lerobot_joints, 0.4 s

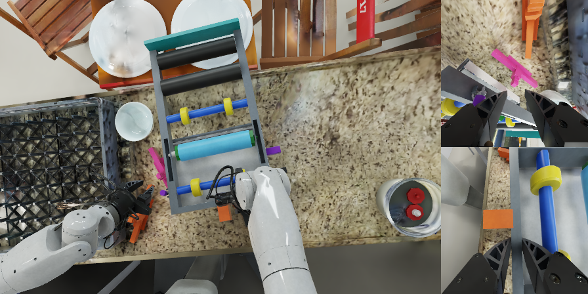R joints -120 76 98 -106 87 -6 60, 327 -146 160, -25 28 -93, 96 19 -20, 16. L joints 133 26 -134 -134 30 -32 -42, 357 130 146, 33 -28 -90, 35 92 -16, 43. Camera 476 -204 1101, 0 12 -99, 1 -99 -12
{"right_j1.pos": -120.1, "right_j2.pos": 76.0, "right_j3.pos": 97.9, "right_j4.pos": -106.1, "right_j5.pos": 86.6, "right_j6.pos": -6.3, "right_j7.pos": 59.5, "right_grip.pos": 18, "left_j1.pos": 133.4, "left_j2.pos": 26.0, "left_j3.pos": -134.3, "left_j4.pos": -133.7, "left_j5.pos": 29.8, "left_j6.pos": -32.4, "left_j7.pos": -42.0, "left_grip.pos": 48}

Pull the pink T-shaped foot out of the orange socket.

{"right_j1.pos": -120.1, "right_j2.pos": 76.0, "right_j3.pos": 97.9, "right_j4.pos": -106.1, "right_j5.pos": 86.6, "right_j6.pos": -6.3, "right_j7.pos": 59.5, "right_grip.pos": 0, "left_j1.pos": 127.2, "left_j2.pos": 33.3, "left_j3.pos": -138.3, "left_j4.pos": -135.7, "left_j5.pos": -2.8, "left_j6.pos": -5.0, "left_j7.pos": -60.4, "left_grip.pos": 49}
